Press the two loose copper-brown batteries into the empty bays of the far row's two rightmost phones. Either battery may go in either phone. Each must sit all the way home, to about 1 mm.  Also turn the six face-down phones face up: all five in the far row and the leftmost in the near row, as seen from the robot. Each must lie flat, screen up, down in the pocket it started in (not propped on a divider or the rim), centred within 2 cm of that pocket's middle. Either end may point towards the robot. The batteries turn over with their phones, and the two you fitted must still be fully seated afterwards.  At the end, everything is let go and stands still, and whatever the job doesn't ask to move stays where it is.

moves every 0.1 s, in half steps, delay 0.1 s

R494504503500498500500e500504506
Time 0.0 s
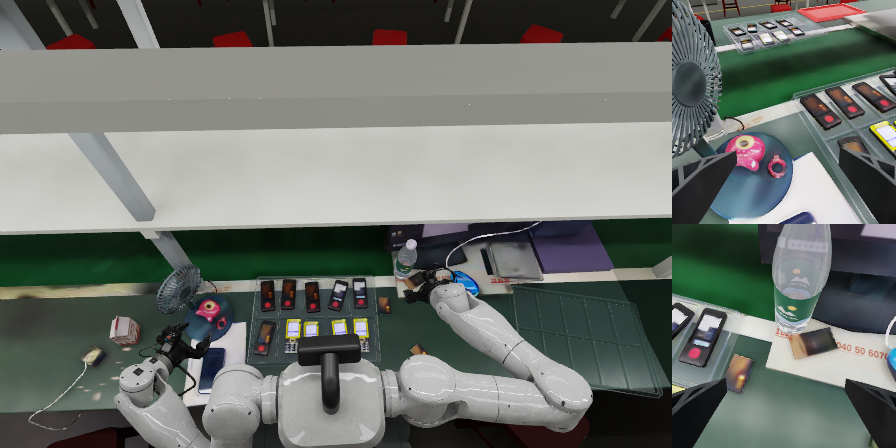C556 R576799380486582555596497528089e623719283 L393797345527557577594502466090e433781245

R475516514500490504500e502512522
R450534526500476506500e502524548
R425550532499466508500e498532570
R407564531498456506500e493534590
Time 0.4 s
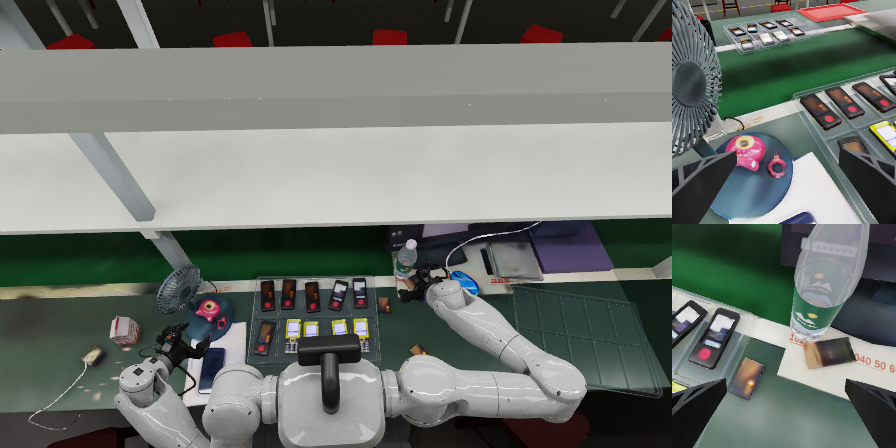C556 R567805385475582552591501542089e622723291 L393797345527557577594502466090e433781245

R396576522496446502500e483532607
R397586510494438496500e470526616
R412592497491430487500e460514623
R437592487490428479500e448504622
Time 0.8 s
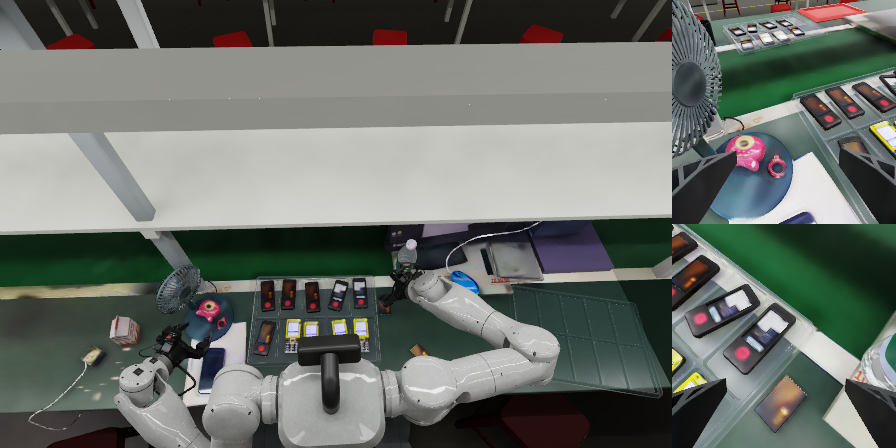C556 R547822387458584533563501577089e617727312 L393797345527557577594502466090e433781245

R467586483488428471500e441494614
R499576484489432463500e436486601
R527558494491440461500e435480587
R542540503491452463500e442478567
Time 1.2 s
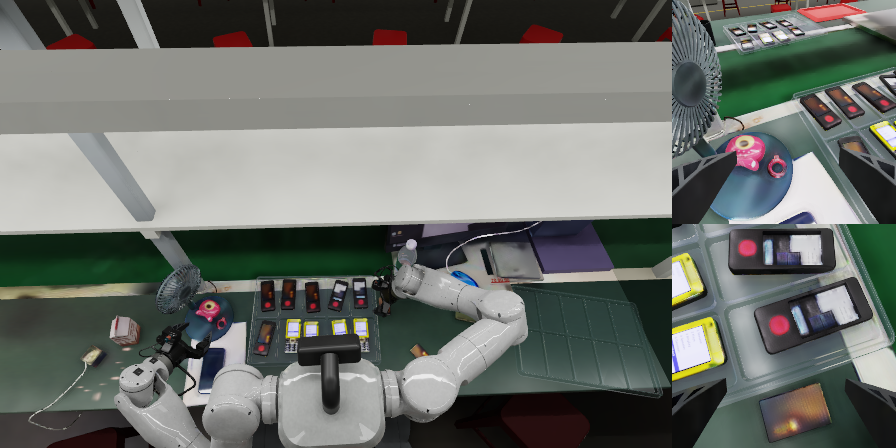C556 R545837383469595508520499598089e606726332 L393797345527557577594502466090e433781245

R545524510494464469500e454480548
R529510508497478482500e472486528
R514504505499492492500e487494511
hold
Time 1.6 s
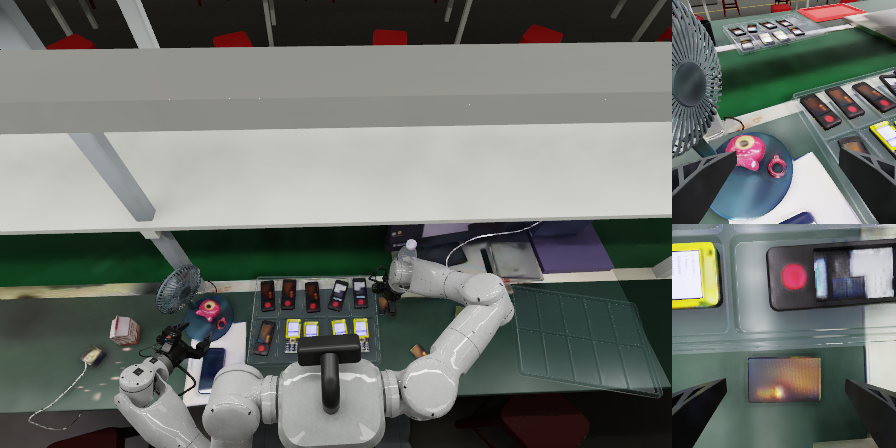C556 R551840385483598501503500600089e599723339 L393797345527557577594502466090e433781245

hold
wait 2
R498512498500500500493
R498524496500500500493
R498518496
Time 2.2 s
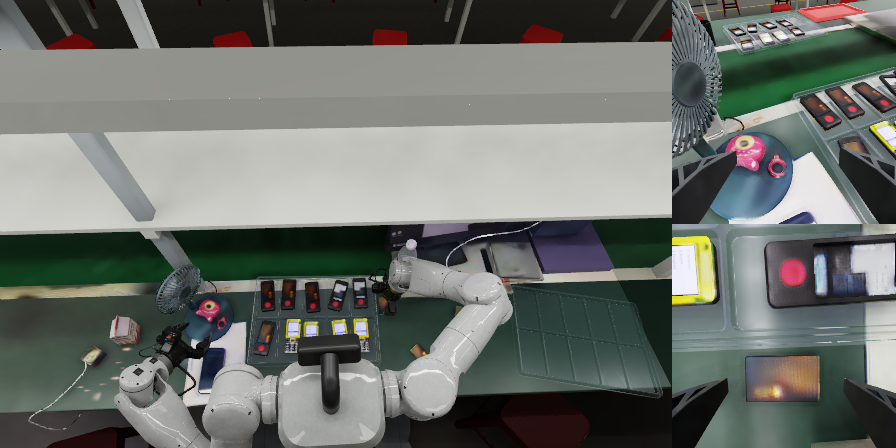C556 R552842384483599501503500600083e599724340 L393797345527557577594502466090e433781245

R498518498
R496522500
R496518498
R496514502
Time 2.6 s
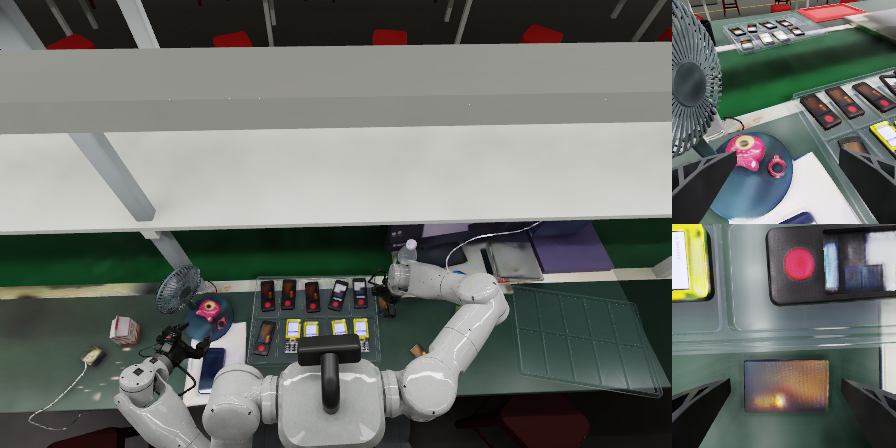C556 R551846384483599500502500600083e597726341 L393797345527557577594502466090e433781245

R498516504
R498514500
R498508500
R498504502500500502475
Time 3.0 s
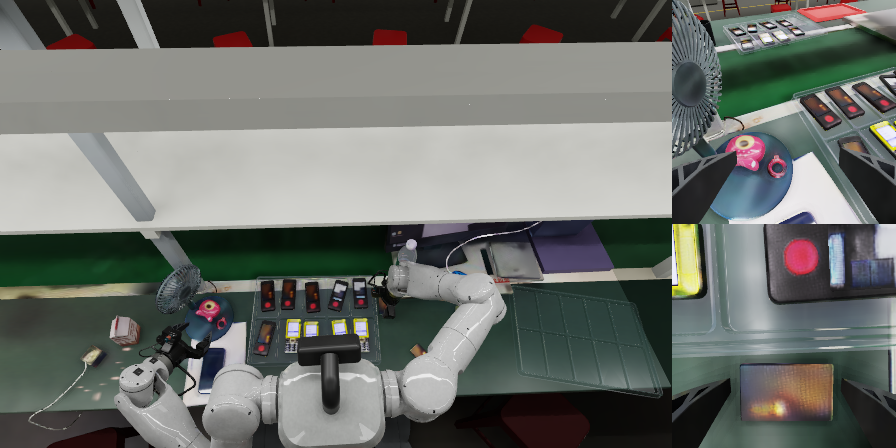C556 R551848384483599501502500600083e597727342 L393797345527557577594502466090e433781245

R498502502500500502475
R498500500500502500486
R498500500500502500490
R496500500500500500490
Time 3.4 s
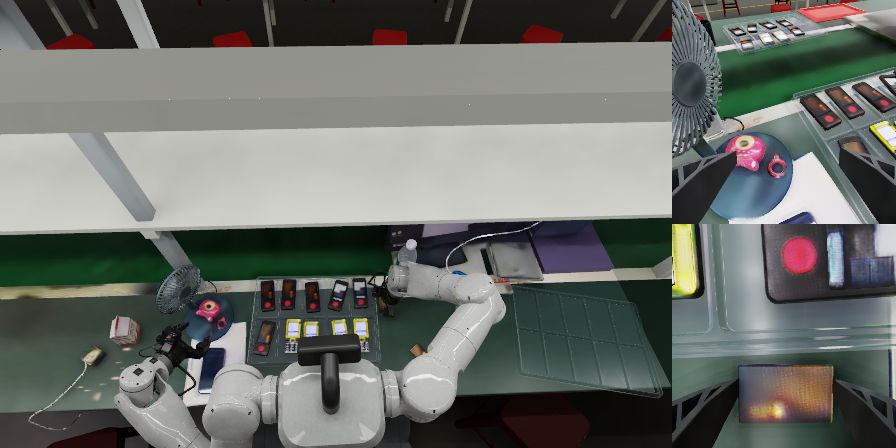C556 R551849384483599501503500600069e597727342 L393797345527557577594502466090e433781245

R498500500500500500490
R498488500
R498478500
R502470502
R504470502
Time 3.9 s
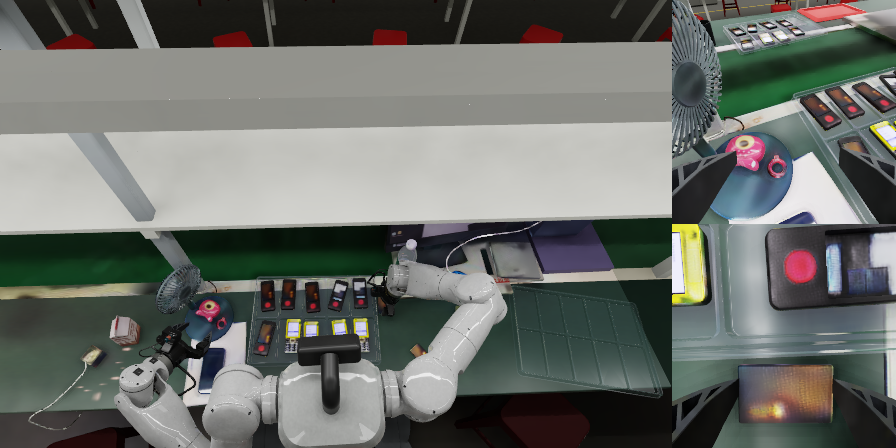C556 R551845384483598500503500600069e597726341 L393797345527557577594502466090e433781245

R504468500
R504468500
R504482500
R506494500
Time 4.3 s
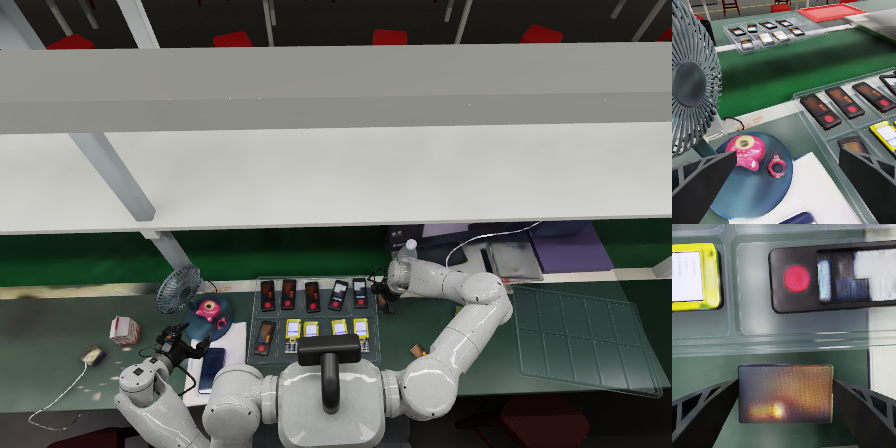C556 R550840384482598501503500600069e599723340 L393797345527557577594502466090e433781245

R506500500
R504500500
R504498500
R504498500
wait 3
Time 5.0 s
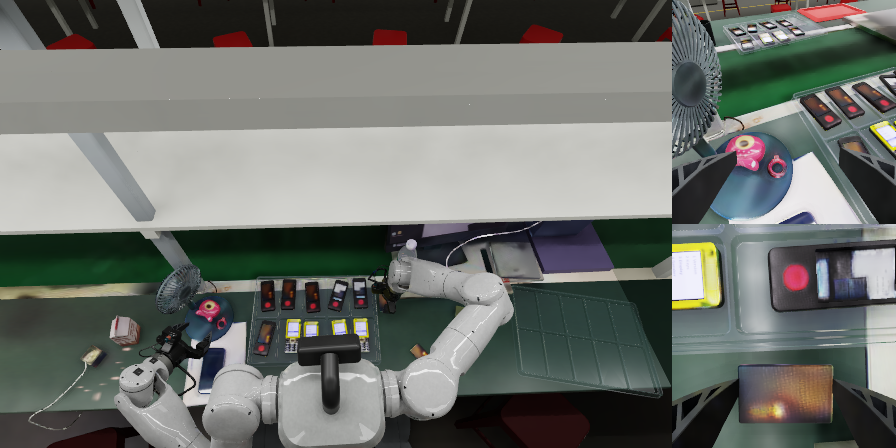C556 R551840384483599501503500600069e597723341 L393797345527557577594502466090e433781245

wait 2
R491502511e489502511
R465504541500494498490e459510535
R426506570500490498490e423518558
R389504579502490500490e398524564
R380502566502490502490e401526554
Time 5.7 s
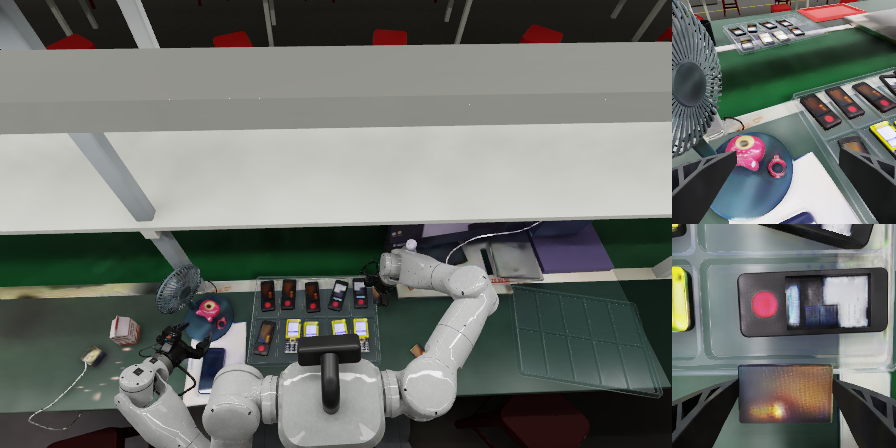C556 R539841395484599500499500600069e588725347 L393797345527557577594502466090e433781245

R408500541500492504490e429520532
R457500516e467510513
R488502503
R496502500
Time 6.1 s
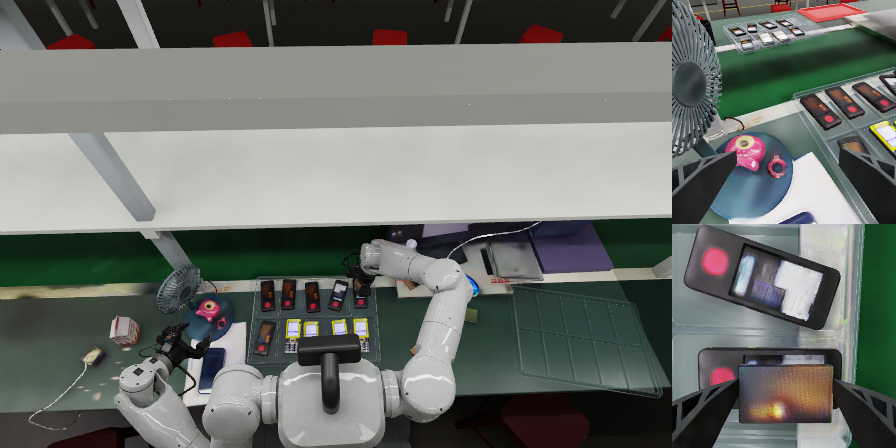C556 R528840401483599499496500600069e578728353 L393797345527557577594502466090e433781245

R496502500
R496502498
R496502498
hold
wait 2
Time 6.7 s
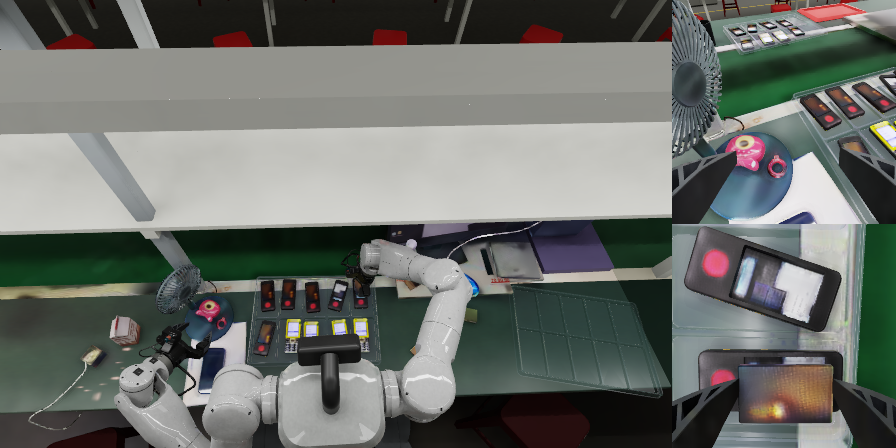C556 R528841400483598499495500600069e577728353 L393797345527557577594502466090e433781245

hold
R500506500
R500512500
R500514498500502500490
R500512500
R500510500
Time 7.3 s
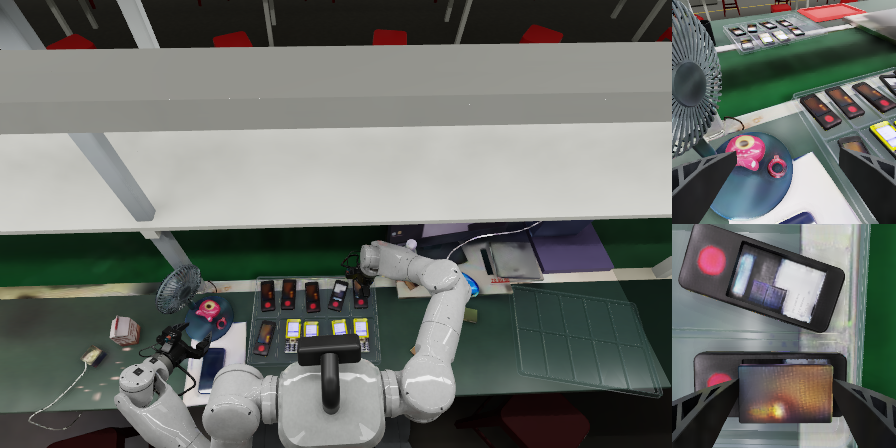C556 R528843400483598499496500600069e577729353 L393797345527557577594502466090e433781245

R498508500
R498504500
R498504502
R500506502
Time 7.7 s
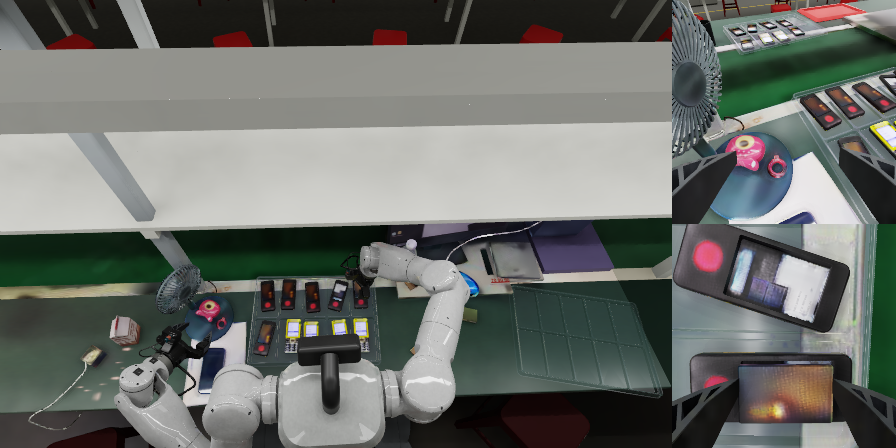C556 R528844400483598500496500600069e576730353 L393797345527557577594502466090e433781245

R500506500
R500504500
R500502500500502500514
R500500500500500500509
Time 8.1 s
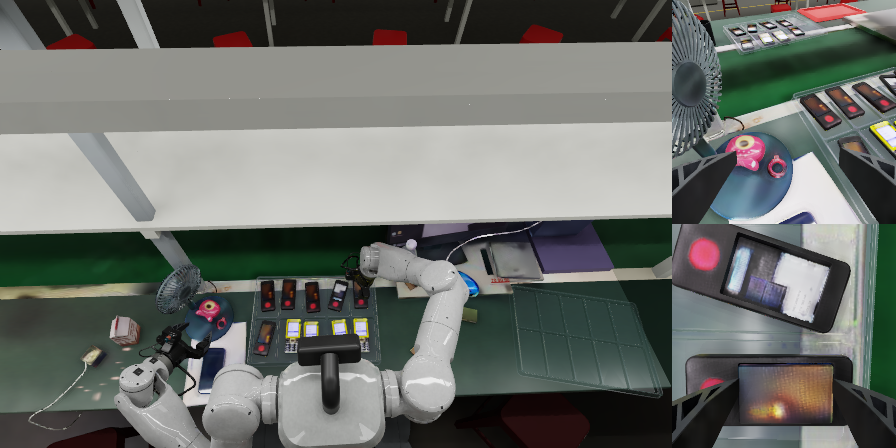C556 R528845400482598500497500600071e576731353 L393797345527557577594502466090e433781245

R500500500500500500506
hold
hold
hold
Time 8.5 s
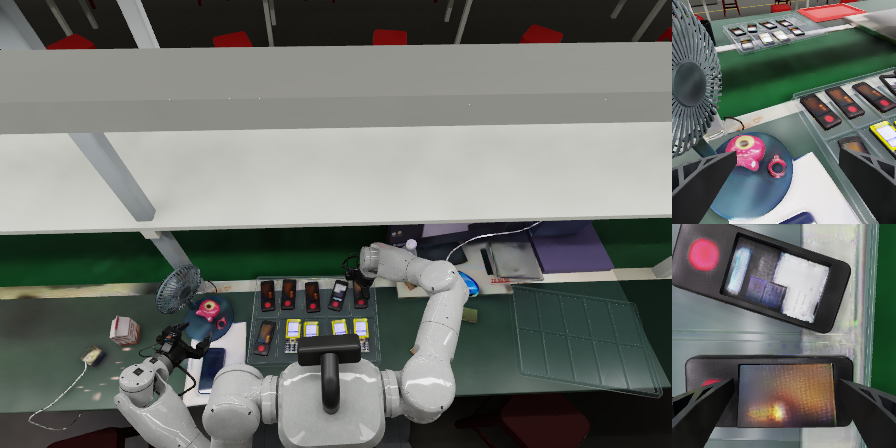C556 R528845400482598500497500600078e576731353 L393797345527557577594502466090e433781245

R500488500
R500476500
R502480502
R502492502
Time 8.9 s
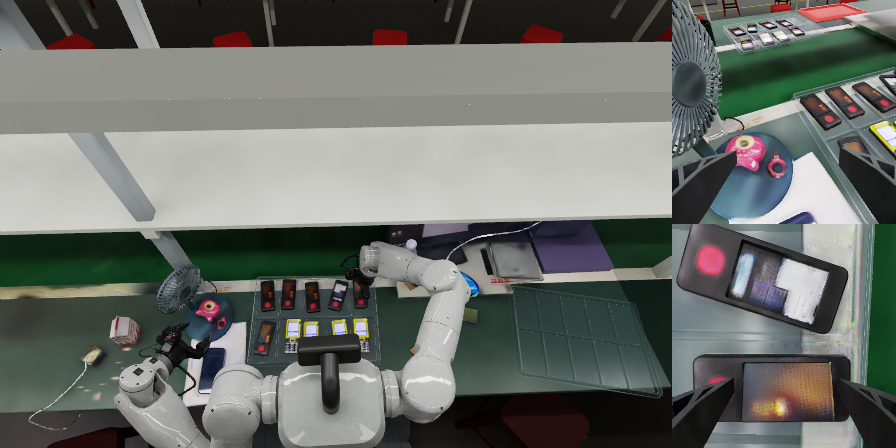C556 R528842400482598500496500600078e577730353 L393797345527557577594502466090e433781245

hold
hold
R502498500500500500460
R502498500500500500460
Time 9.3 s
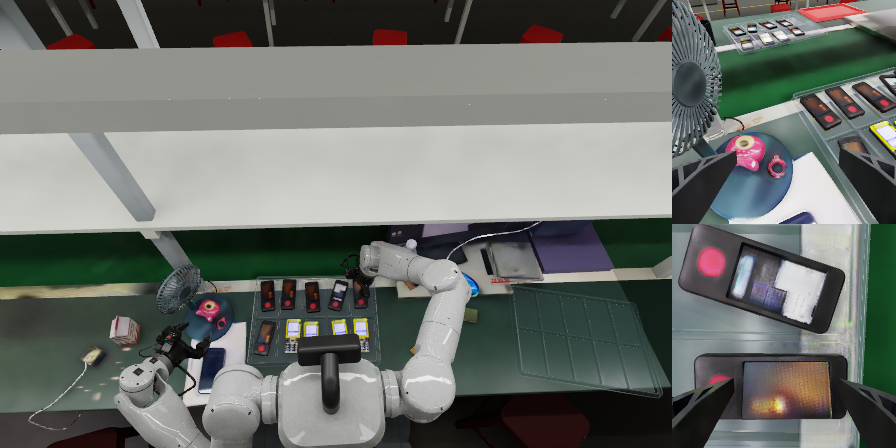C556 R528842400482598500496500600065e577729353 L393797345527557577594502466090e433781245

R500500502500500498466
R500500500500500498485
R498500500500500500494
hold
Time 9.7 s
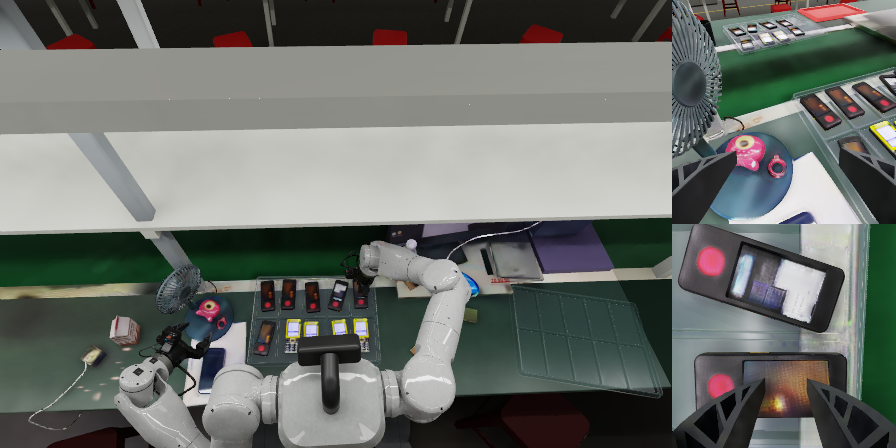C556 R528842400483599499497500600031e577729353 L393797345527557577594502466090e433781245

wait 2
R500506500
R500512500
R498514498
R496512498
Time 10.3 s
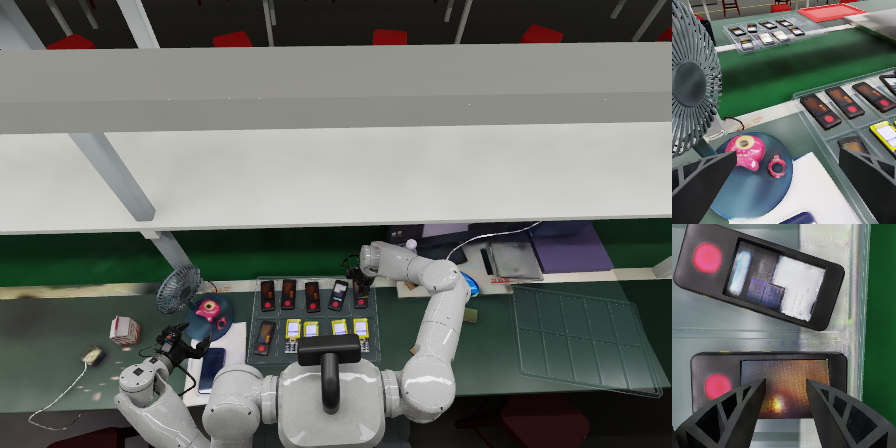C556 R528844400483599500497500600031e577730353 L393797345527557577594502466090e433781245

R498510500
R498510498
R498510498
R498508498
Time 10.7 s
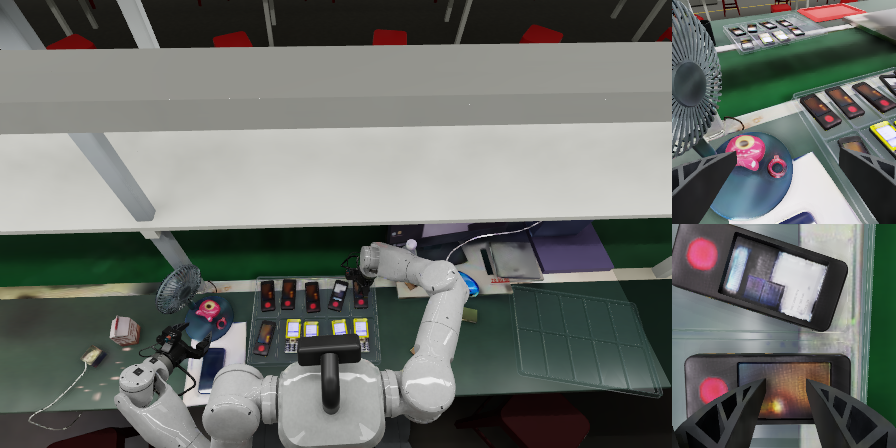C556 R528845400483599500497500600031e576731353 L393797345527557577594502466090e433781245

R498494498500500500519
R498482498500500500519
R498474500500500500537
R500470500500500500527
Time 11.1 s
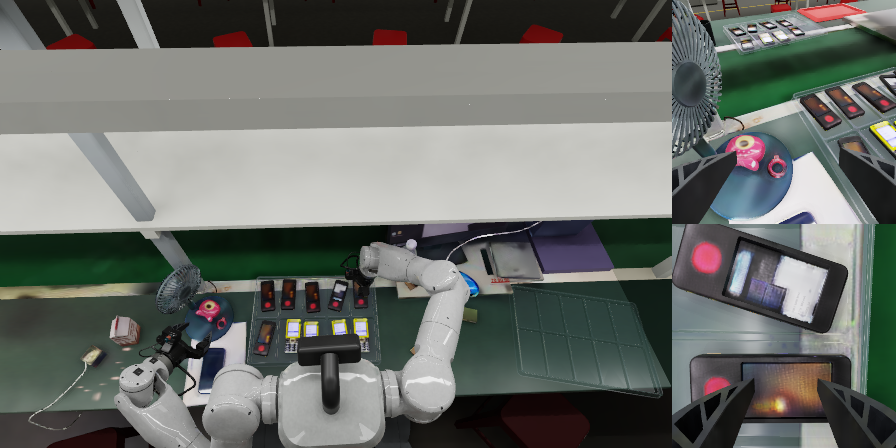C556 R528843400483599500497500600059e577730353 L393797345527557577594502466090e433781245

R498482498500500500516
R500494500
R498500498
hold
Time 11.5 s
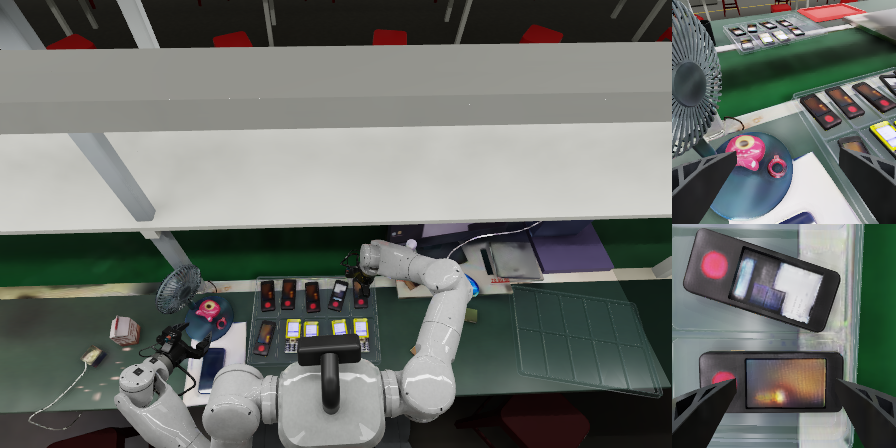C556 R528840400483599500497500600075e578727352 L393797345527557577594502466090e433781245

hold
R506500498e502496498
R522498496502504500500e512486497
R547498488504510498500e525472490
R572500476504516494500e537460485
R595502462502522494500e546452478
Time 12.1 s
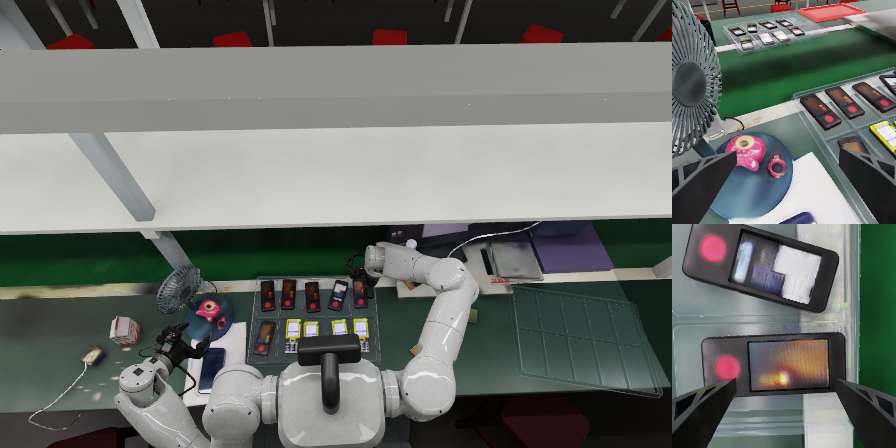C556 R535840398484599504504497600075e583722350 L393797345527557577594502466090e433781245

R613502445502530494500e555446468
R625502424501538492500e560444459
R627502400499544492500e562446451
R622502382497550494500e561450445
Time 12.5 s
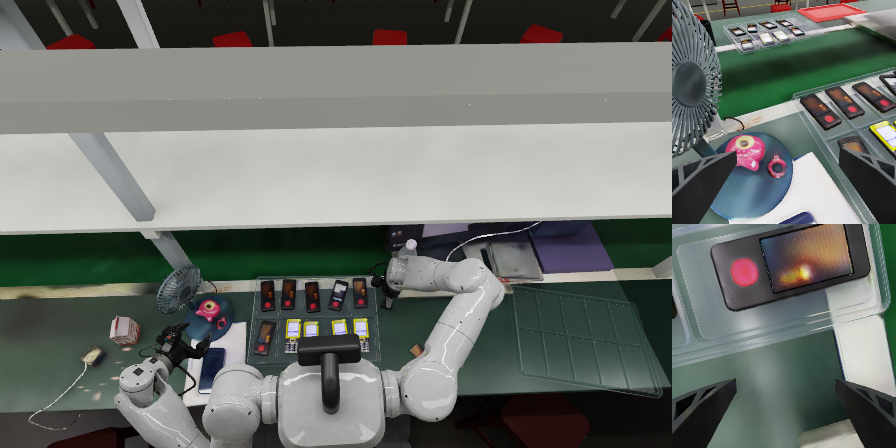C556 R559840385490599510530494595075e593712343 L393797345527557577594502466090e433781245

R609504365493552493500e559458439
R588502357491552493500e553468438
R564500353488550495500e547476440
R542498359488544497500e541482445
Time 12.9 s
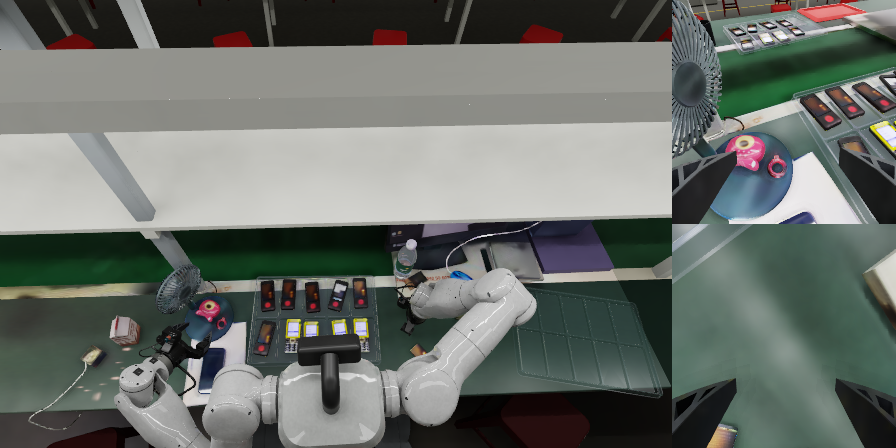C556 R578841358498600507563496577075e604705332 L393797345527557577594502466090e433781245

R522498377488536497500e532490452
R508496406490528499500e523496464
R501496444492516499500e514498479
R500498478496506500500e505500490
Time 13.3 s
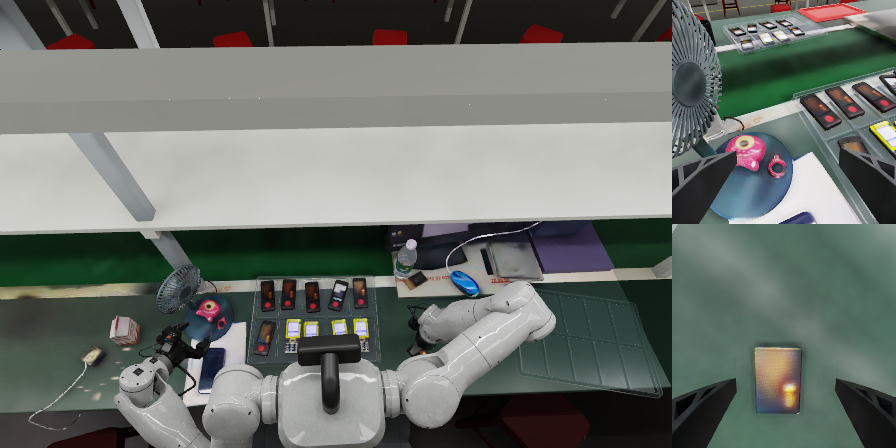C556 R581840339500600500577500563075e609704324 L393797345527557577594502466090e433781245

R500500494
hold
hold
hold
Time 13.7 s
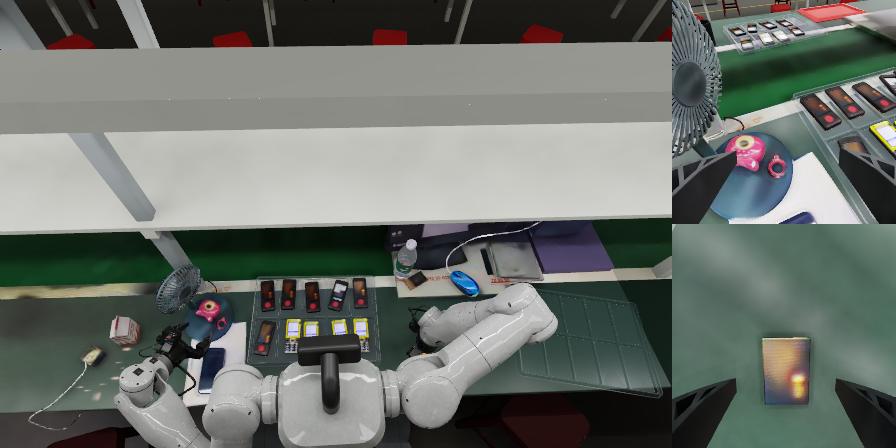C556 R581840338500600500578500563075e610704324 L393797345527557577594502466090e433781245

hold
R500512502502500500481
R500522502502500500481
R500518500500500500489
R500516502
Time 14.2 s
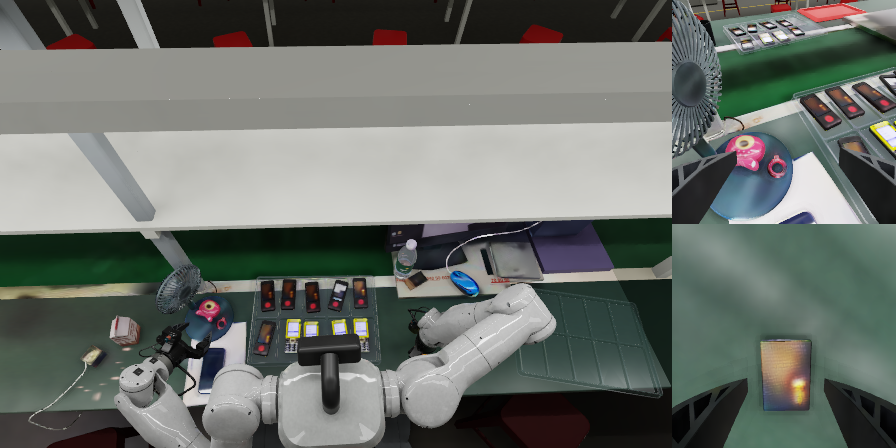C556 R581843338500600500578500563057e610706325 L393797345527557577594502466090e433781245

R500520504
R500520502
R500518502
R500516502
